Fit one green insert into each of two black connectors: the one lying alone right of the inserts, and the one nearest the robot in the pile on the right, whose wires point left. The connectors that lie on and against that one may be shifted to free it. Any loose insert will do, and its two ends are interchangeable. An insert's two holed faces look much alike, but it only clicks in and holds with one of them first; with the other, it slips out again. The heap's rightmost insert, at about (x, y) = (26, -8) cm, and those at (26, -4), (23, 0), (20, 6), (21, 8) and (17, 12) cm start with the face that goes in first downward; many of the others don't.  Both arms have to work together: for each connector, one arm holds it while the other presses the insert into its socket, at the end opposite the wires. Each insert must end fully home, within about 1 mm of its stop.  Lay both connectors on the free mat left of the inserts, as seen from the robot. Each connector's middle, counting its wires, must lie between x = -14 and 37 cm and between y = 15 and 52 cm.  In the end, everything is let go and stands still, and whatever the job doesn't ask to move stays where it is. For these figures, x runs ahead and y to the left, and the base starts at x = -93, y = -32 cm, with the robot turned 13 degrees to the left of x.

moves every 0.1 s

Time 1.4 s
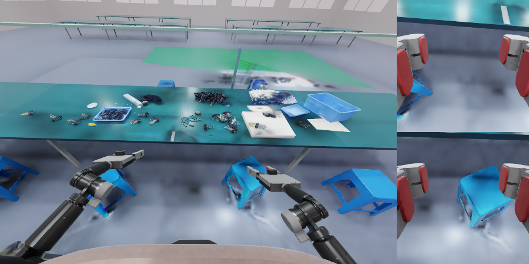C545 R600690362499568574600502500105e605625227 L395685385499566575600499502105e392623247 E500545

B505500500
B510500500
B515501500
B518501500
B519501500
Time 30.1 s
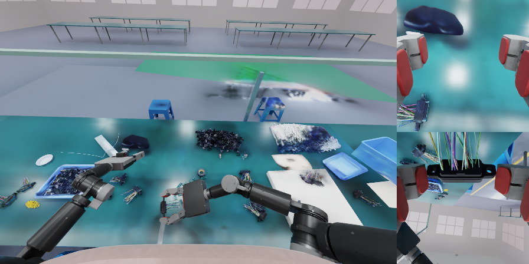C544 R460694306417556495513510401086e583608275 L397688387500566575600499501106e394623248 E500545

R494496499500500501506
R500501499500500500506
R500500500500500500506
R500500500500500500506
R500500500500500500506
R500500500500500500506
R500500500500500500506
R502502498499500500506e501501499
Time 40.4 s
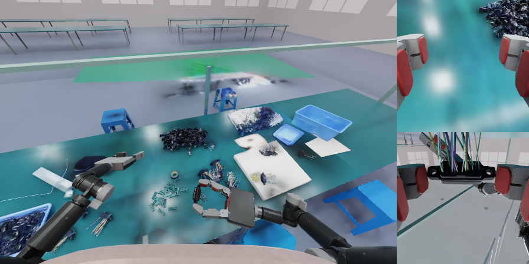C545 R502667311403497525475496403086e605624250 L396691386500566575600499501106e392626247 E500545

R500501500500500500506 B501498478
R500501500500500500506 B501498478
R500500500500500500506 B501499479
R500500500500500500506 B501499479
R500501500500500500506 B501499479
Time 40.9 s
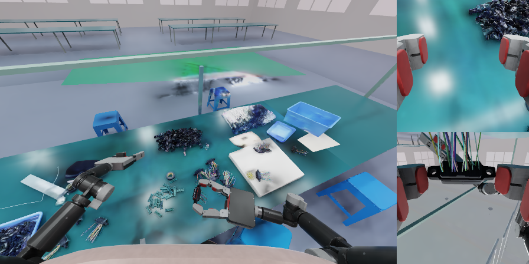C544 R503667313403497525475496403086e605623251 L397690388500566575600499501106e393625249 E500545

R500501500500500500506 B501499479
R500500500500500500506 B501499479
R500500500500500500506 B501499479
R500501500500500500506 B501498479
R500501500500500500506 B501498479
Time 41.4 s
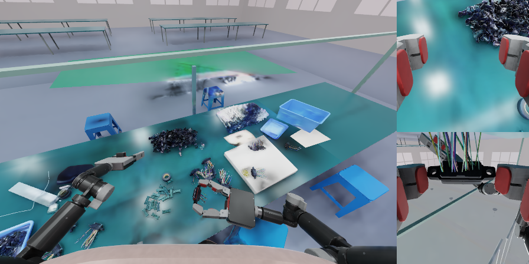C544 R503667313403497525475496403086e605623251 L397690388500566575600499501106e393625249 E500545

R500500500500500500506 B501498479
R500500500500500500506 B501499479
R500501500500500500506 B501499478
R500501500500500500506 B501499478
R501500500500500500506 B501499478
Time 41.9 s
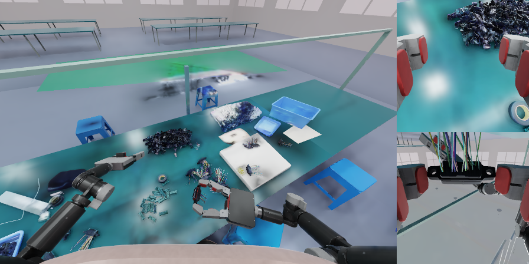C545 R500664311403497524476496403086e602620250 L393688385500566575600499501106e390622246 E500545

R500500500500500500506 B501499479
R500500500500500500506 B501498479
R500500500500500500506 B501498479
R500501500500500500506 B501498479
R500501500500500500506 B501499479
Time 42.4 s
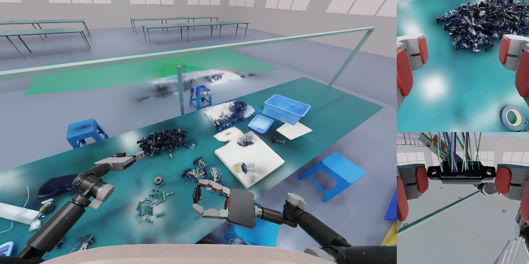C545 R500664311403497524476496403086e602620250 L393688385500566575600499501106e390622246 E500545

R500501500500500500506 B501499479
R500500500500500500506 B501499479
R500500500500500500506e500502496 B501499479
R500500500500500500506 B501499479
R500501500500501500506 B501498479
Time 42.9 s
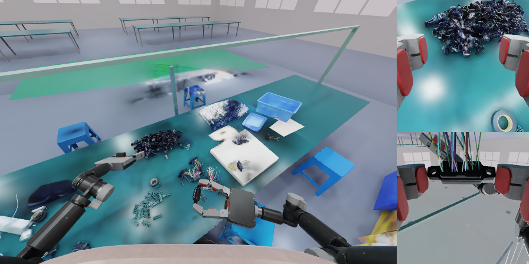C544 R502664313403497524476496403086e605621253 L395688387499566575600499502106e392623248 E500545

R500501500500500500506 B501498479
R500500500500500500506 B501498479
R500500501500500500506 B501499479
R500501499500500500506 B501499479
R500500500500500500506 B500499478
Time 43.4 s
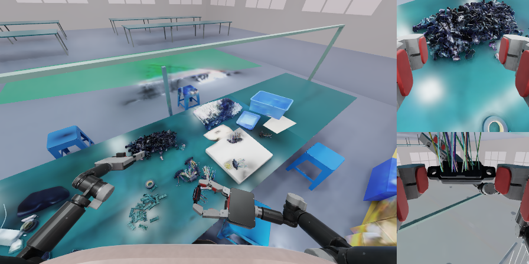C544 R502664313403497524476496403086e605621253 L395688387499566575600499502106e392623248 E500545

R500501500500500500506 B500499479
R500501500500500500506 B501498479
R500500500500500500506 B501498479
R500500500500500500506 B501498479
R500501500500500500506 B500498478
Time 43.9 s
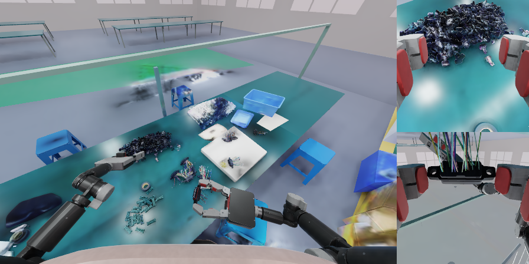C545 R503665310403497525475496403086e604621249 L396688385500566575600499501106e392623246 E500545

R500501500500500500506 B500499484
R500500500500500500506 B500499490
R500500500500500500506 B500499494
R500501500500500500506
R500500500500500500506
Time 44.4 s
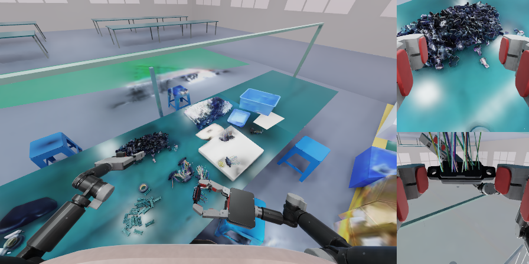C545 R502665310403497524476496403086e604621249 L395688384499566575600499501106e392623246 E500545

R500500500500500500506
R500501500500500500506
R500501500500500500506
R500500500500500500506
R500500500500500500506 L506506498498502500500e501500503
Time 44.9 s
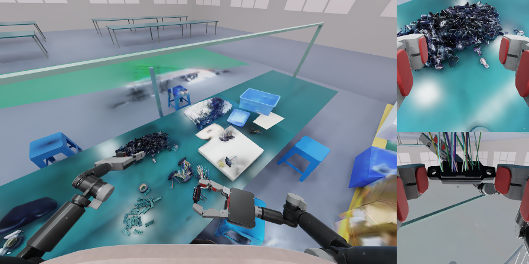C545 R502665310403497524476496403086e604621249 L396689384500566575600499501106e393623247 E500545

R501500500500500500506 L525520492493507502500e503498510
R500501500500500500506 L549534484487513504500e507496520
R500501500500500500506 L568542471482520506500e511493529
R500500500500500500506 L575543458478527509500e513489534
R500500500500500500506 L573539444476532511500e515485539
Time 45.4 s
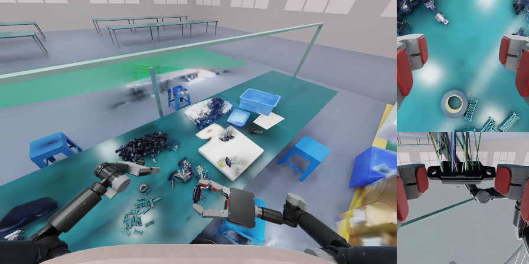C545 R502665310403497524476496403086e604621249 L426709367513587547593506464106e397619259 E500545

R500500500500500500506 L558529435477534513500e515482537
R500501500500500500506 L539518431478535515500e515480535
R501501500500500500506 L519507435480533514500e515479531
R500500500500500500506 L502500444483529513500e513481525
R500500500500500500506 L494494462488521510500e510485518
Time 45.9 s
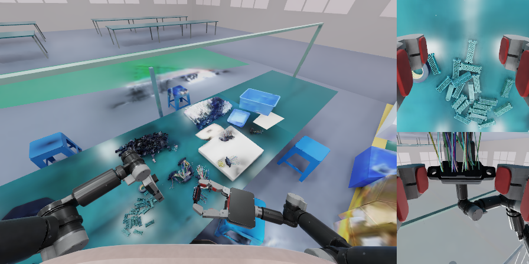C545 R502665310403497524476496403086e604621249 L439716332504600505555502416106e405609275 E500545

R500501500500500500506 L494495478493512506500e506491511
R500501500500500500506 L498498493497505502500e502496505
R500500500500500500506
R500500500500500500506
R500501500500500500506
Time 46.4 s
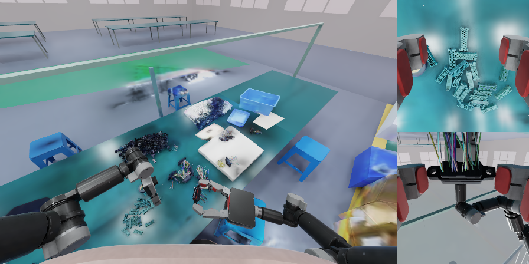C545 R502665310403497524476496403086e604621249 L438715329500600500548500412106e406606278 E500545

R500501500500500500506
R500500500500500500506
R500500500500500500506
R500500500500500500506
R500501500500500500506
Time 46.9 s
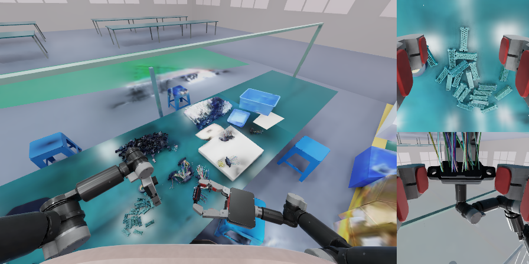C545 R502665310403497524476496403086e604621249 L438715329500600500548500412106e406606278 E500545

R500501500500500500506
R500500500500500500506
R500500500500500500506
R500501500500500500506
R500501500500500500506
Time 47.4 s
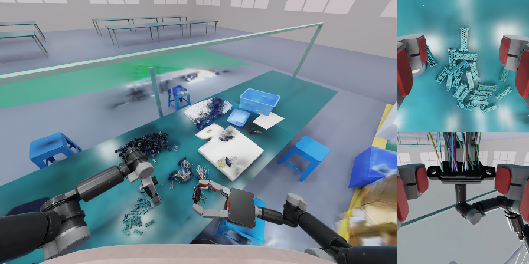C545 R502665310403497524476496403086e604621249 L438715329500600500548500412106e406606278 E500545

R500500500500500500506
R500500500500500500506
R500501500500500500506
R500501500500500500506
R500500500500500500506
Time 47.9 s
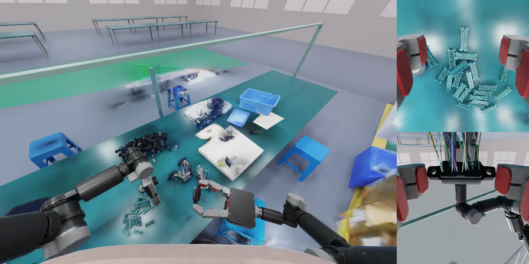C545 R502665310403497524476496403086e604621249 L438715329500600500548500412106e406606278 E500545

R500500500500500500506
R500500500500500500506
R500501500500500500506
R500501500500500500506
R500500500500500500506
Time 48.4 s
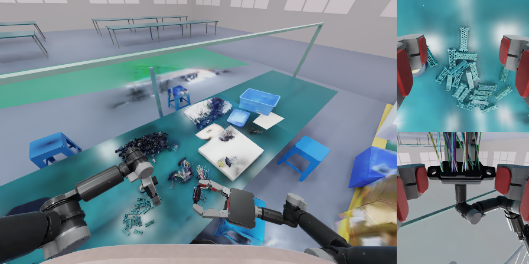C545 R502665310403497524476496403086e604621249 L438715329500600500548500412106e406606278 E500545

R500500500500500500506
R500501500500500500506
R500501500500500500506
R500500500500500500506
R500500500500500500506
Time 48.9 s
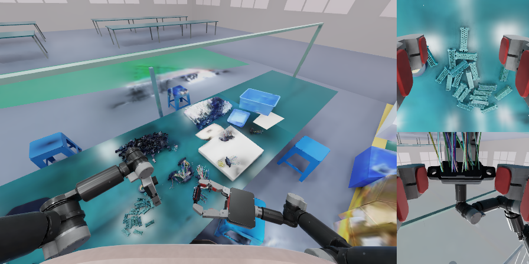C545 R502665310403497524476496403086e604621249 L438715329500600500548500412106e406606278 E500545

R500501500500500500506
R500501500500500500506
R500500500500500500506 L500505500e501501499
R500500500500500500506 L502516500e504500500
R500501500500500500506 L502527499500502500500e507498502
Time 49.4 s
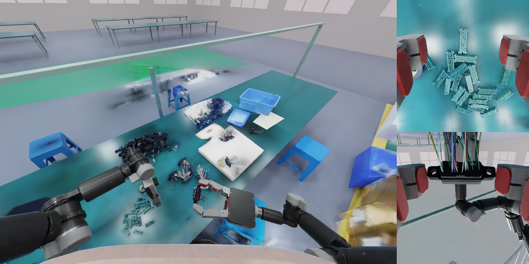C545 R502665310403497524476496403086e604621249 L438720329500600500547500412106e407606278 E500545

R500501500500500500506 L499531498e509497502
R500500500500500500506 L498528498500502501500e510497502
R500500500500500500506 L498519498e506498502
R500501500500500500506 L499508499e502500500
R500500500500500500506
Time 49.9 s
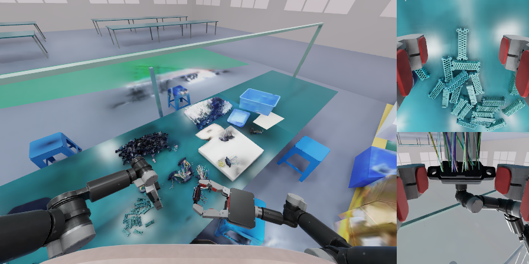C545 R502665310403497524476496403086e604621249 L438730328499600500545500411106e411604279 E500545

R500500500500500500506
R500501500500500500506
R500501500500500500506
R500500500500500500506
R500500500500500500506
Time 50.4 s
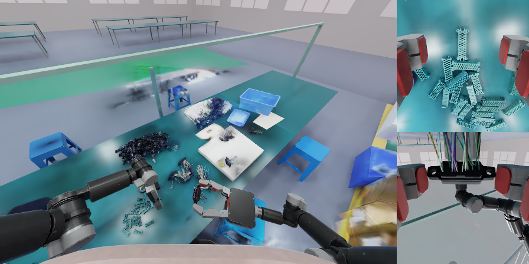C545 R502665310403497524476496403086e604621249 L438730328500600500545500411106e411604279 E500545

R500500500500500500506
R500501500500500500506
R500501500500500500506
R500500500500500500506
R500500500500500500506
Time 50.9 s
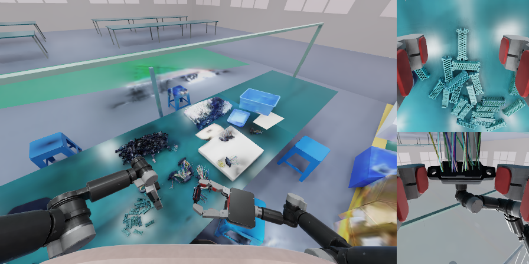C545 R502665310403497524476496403086e604621249 L438730328499600500545500411106e411604279 E500545

R500501500500500500506
R500501500500500500506
R500500500500500500506
R500500500500500500506
R500500500500500500506
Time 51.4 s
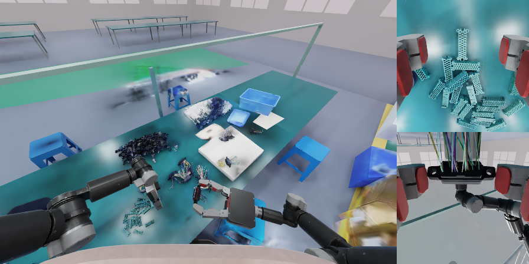C545 R502665310403497524476496403086e604621249 L438730328499600500545500411106e411604279 E500545

R500501500500500500506
R500501500500500500506
R500500500500500500506
R500500500500500500506
R500501500500500500506
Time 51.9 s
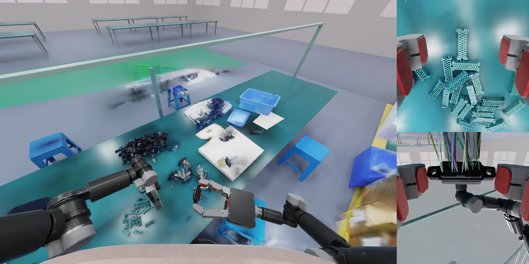C545 R502665310403497524476496403086e604621249 L438730328499600500545500411106e411604279 E500545

R500501500500500500506
R500500500500500500506
R500500500500500500506
R500501500500500500506
R500501500500500500506
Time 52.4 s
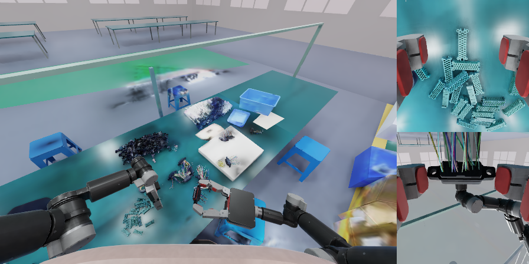C545 R502665310403497524476496403086e604621249 L438730328499600500545500411106e411604279 E500545

R500500500500500500506 L499503501500501500479
R500500500500500500506 L499506501500501500479
R500501500500500500506 L499507501500500500480
R500501500500500500506 L500507501500500500479
R500500500500500500506 L500507501500501500476
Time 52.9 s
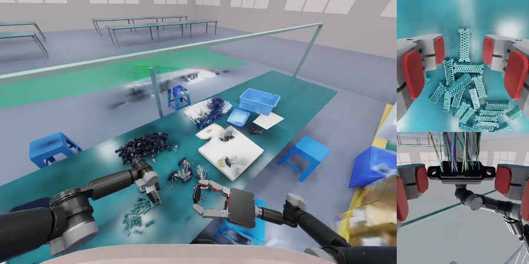C545 R502665310403497524476496403086e604621250 L437732329499600500544500410061e413602280 E500545

R500500500500500500506 L500507500500500500481
R500500500500500500506 L500506500500500500510
R500500500500500500506 L500505500500500500495
R500501500500500500506 L500504501
R500501500500500500506 L500505500500500500495
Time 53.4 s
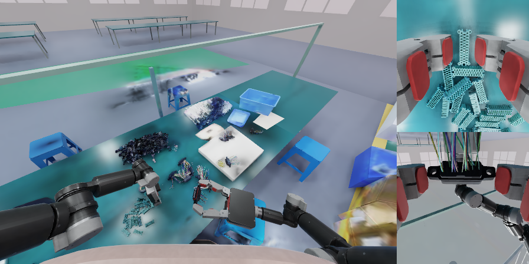C545 R502665310403497524476496403086e604621249 L438736328500600500544500410034e418599283 E500545

R500500500500500500506 L500504500500500500492
R500500500500500500506 L500504500
R500501500500500500506 L500503501499500500505
R500501500500500500506 L500503500
R500502498500500500506 L501503501500500500489
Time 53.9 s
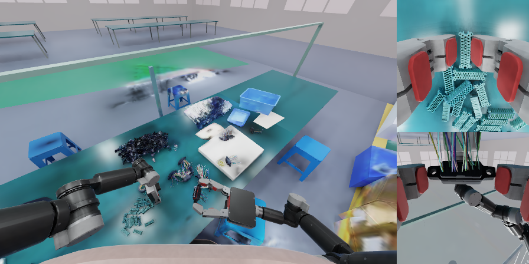C544 R500666313403496524476497403086e603626250 L435739332500600500545500411026e417600286 E500545

R500500499499500500506 L500501500500500500490
R500498500500500500506
R500498500500500500506 L500501500500500500505
R500499499500500500506
R500500500500500500506
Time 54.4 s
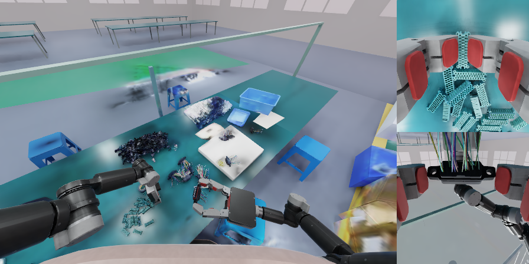C544 R500666313403496524477497403086e603626249 L435739332500600500544500410015e417600286 E500545

R500500500500500500506
R500501499499500500506
R500500500500500500506
R500500500500500500506
R500501500500500500506 L500498500
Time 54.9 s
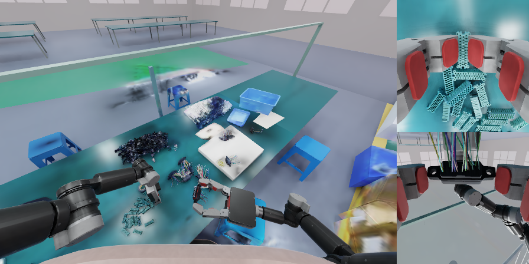C544 R500666313403496524476496403086e603626249 L435739332500600500545500410015e416600286 E500545

R500501500500500500506 L500495500
R500500501500500500506 L501492500
R500500500500500500506 L501489501
R500497501500500500506e501505490 L500485500e466529487
R500498502502500500506e501509489 L500486501e463535485
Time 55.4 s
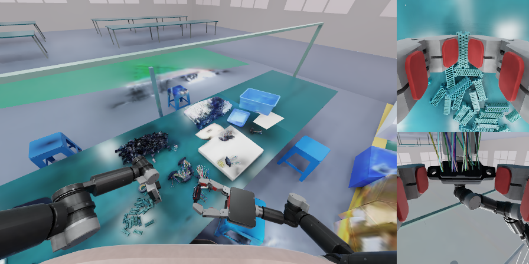C545 R502663310403496524476496403086e605622246 L439731329500600500544500410015e414600282 E500545

R500503500501500500506 L497487496e475522489
R500502500500500500506 L497492498
R500503497498500500506 L500491501
R500502498498500500506 L500488500
R500502499499500500506 L501487500
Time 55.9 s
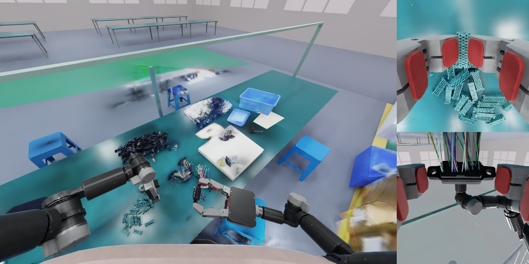C544 R500666313403496524476496403086e603626250 L436727331500600500545500411015e405608282 E500545

R500501500500500500506 L501488501
R500500499500500500506 L500494501
R500501500500500500506
R500501500500500500506
R500500500500500500506
